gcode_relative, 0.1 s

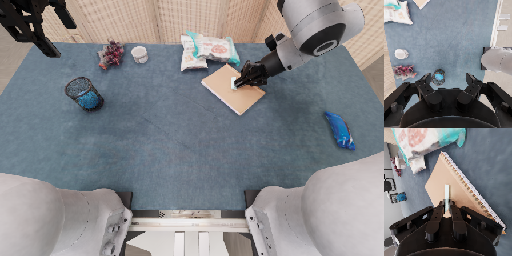R 444 -199 36, 5 66 -75, -6 -74 -67, 10. L 324 244 304, -3 0 -100, -100 0 3, 85. Camera 20 -9 511, 44 -1 -90, -1 -100 0

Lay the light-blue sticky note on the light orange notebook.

T1 G91 G1 X-0.2 Y-6.2 Z17.9 A0.0 B0.0 C0.0 S40.1
